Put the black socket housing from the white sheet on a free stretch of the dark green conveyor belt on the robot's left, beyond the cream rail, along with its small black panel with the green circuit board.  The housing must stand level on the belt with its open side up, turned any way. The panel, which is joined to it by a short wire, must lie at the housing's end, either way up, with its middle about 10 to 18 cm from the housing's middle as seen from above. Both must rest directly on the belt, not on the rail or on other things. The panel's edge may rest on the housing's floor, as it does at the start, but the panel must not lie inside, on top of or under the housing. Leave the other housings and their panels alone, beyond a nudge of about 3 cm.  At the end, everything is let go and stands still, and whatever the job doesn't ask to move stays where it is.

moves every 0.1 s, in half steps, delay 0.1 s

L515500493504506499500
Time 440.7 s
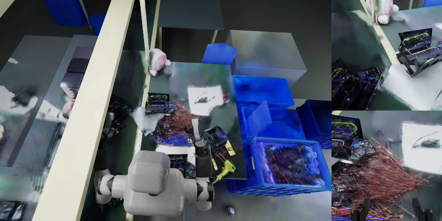C561 R547803387492559580599499510070e557796260 L418803396530558576593499464071e408793269

L532500486508510500500
L567502469515522501500
L597502455520532500500
L613508441518538499493
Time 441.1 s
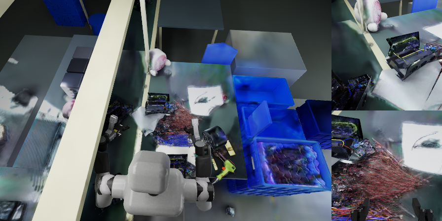C561 R547803387492559580599499510070e557796260 L430802391541549577587505451071e409792263

L618508436516540499493
L620508434512540500492
L619508432510540500495
L618506428508540500494
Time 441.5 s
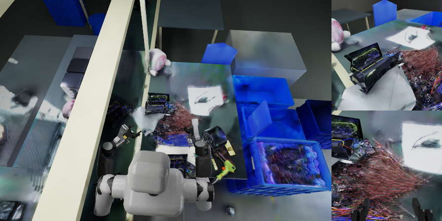C561 R547803387492559580599499510070e557796260 L454803378562541567569511429061e409790254

L618506426504538501495
L618508424496534501493
L617508420490534502495
L611508421481536506493
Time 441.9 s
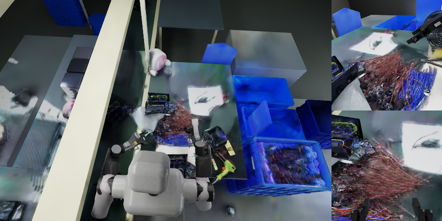C561 R547803387492559580599499510070e557796260 L477805363576543549549510414054e407789254

L604506425474536511495
L594504431470536514494
L589504434466536515500
L573506447468530514494
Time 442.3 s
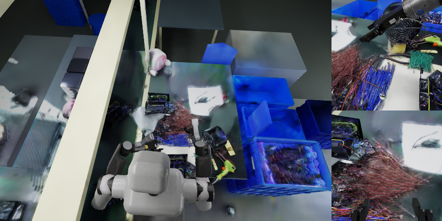C561 R547803387492559580599499510070e557796260 L497808347580558516526490404047e405791268

L563504455472526514500
L541504470480518510500e492492585
L527500482489512506500e486488562
L507506495497506505500
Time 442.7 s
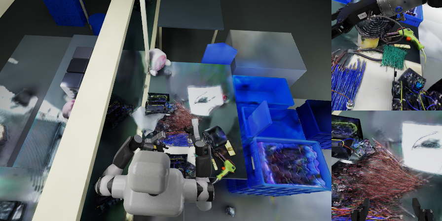C561 R547803387492559580599499510070e557796260 L506809340576565495514476404043e405792284

hold
hold
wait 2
L511510496500504500500
L523520491500510500500
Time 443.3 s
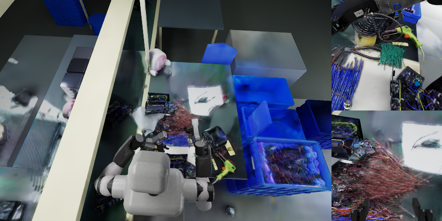C561 R547803387492559580599499510070e557796260 L507810339576565494512476404043e405791287

L538536485500512500500
L548548483500512500500e516502519
L543546481498508500490e515502513
L532542488498502502490
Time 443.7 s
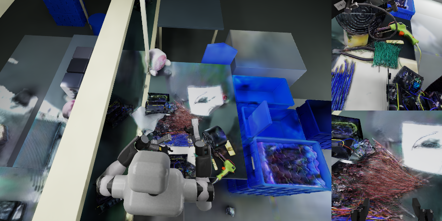C561 R547803387492559580599499510070e557796260 L515818336575565488505476403040e407792289

L523528491500500500488
L515518491500500498493
L507508497498500500468
L504504497498500500471
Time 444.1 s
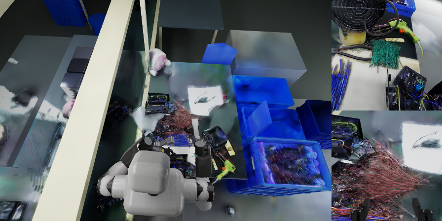C561 R547803387492559580599499510070e557796260 L518822335575565488506476403016e409793289

L502500500500500500484
hold
L502496498
L502496498
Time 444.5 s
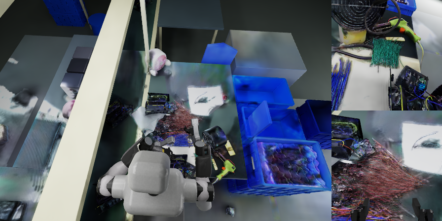C561 R547803387492559580599499510070e557796260 L518822335575565488506476403003e410793288

L502496498
L502496498
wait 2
L495490507e502500500
L479468529502494500497e507504495
L457444553502486500497e512506489
L445430562502480498497e513506485
L444434556502478498497e513506485
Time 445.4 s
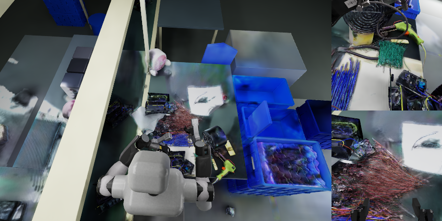C561 R547803387492559580599499510070e557796260 L510813343575566494513476404003e412794287

L460456536500484498497e510504490
L485480515500492498497e504502497
L497496505
hold
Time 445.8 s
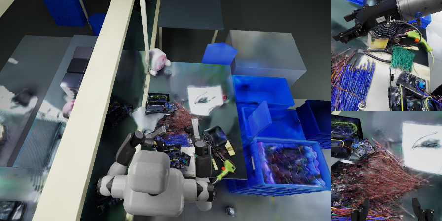C561 R547803387492559580599499510070e557796260 L506807347576565499520476405003e413794286

hold
hold
L501502514500502500497
L503502526500504500497
L509500559502508500497
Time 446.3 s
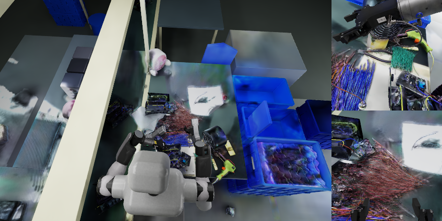C561 R547803387492559580599499510070e557796260 L506808350576565498519476405003e413793290

L514496585502510498497e497472598
L491496591502496498497e482472575
L461502583502484500497
L434504548500470498497
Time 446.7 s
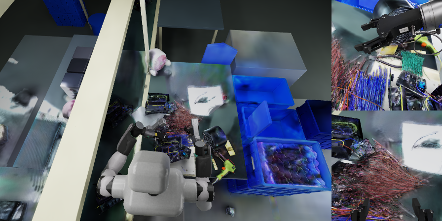C561 R547803387492559580599499510070e557796260 L505808365578563499519476405003e411791297

L413502523502458498497
L405506504500454498497e468514396
L405504502500452498497e480510396
L399506503500454498497
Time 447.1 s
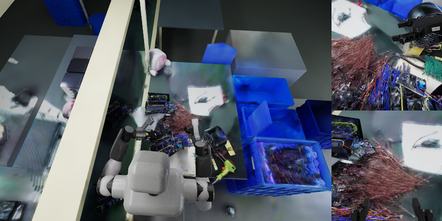C561 R547803387492559580599499510070e557796260 L486808370574562525548476416003e408793283

L398504501499456496497
L395504504500456498497
L393504505500456498497
L389502503500458498497
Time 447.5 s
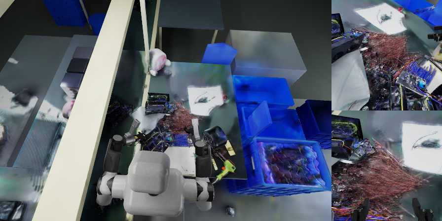C561 R547803387492559580599499510070e557796260 L464808371564561547572475435003e411793265

L385502504500460498497
L379502505500464500497
L375502506500468502497
L371498505501478504497
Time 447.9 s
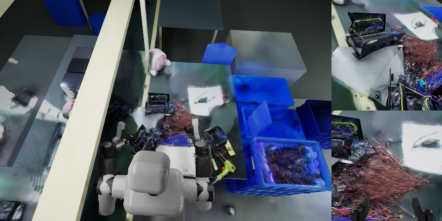C561 R547803387492559580599499510070e557796260 L440809372549561562586475456003e413792255

L371498505498486502497
L364498500497490505497
L363494496497494505497
L365496488497488505497
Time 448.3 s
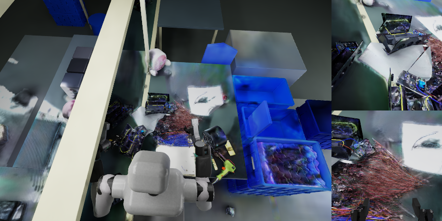C561 R547803387492559580599499510070e557796260 L415808372545562564589475462003e407789253

L366500479497480505497
L388508467496468503497
L402514458498458502497
L429526451498460498497
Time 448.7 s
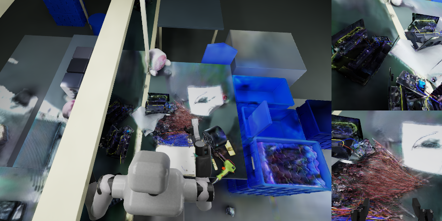C561 R547803387492559580599499510070e557796260 L391809366529565571596477482003e406787249

L445536446498466498497
L472550461500482498497
L490560478
L498550488
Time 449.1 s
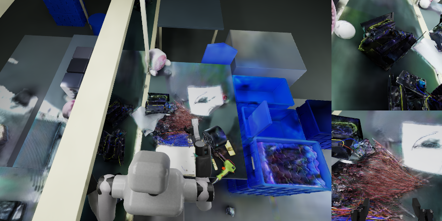C561 R547803387492559580599499510070e557796260 L384818358519564574597476496003e417788244

L500534492
L500520498
L500514498e492494489
L500510500e490492490
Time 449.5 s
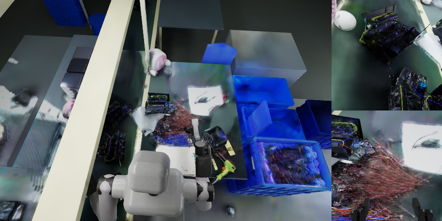C561 R547803387492559580599499510070e557796260 L384823357519564574597475497003e419788242

L500510498
L500506500
hold
hold
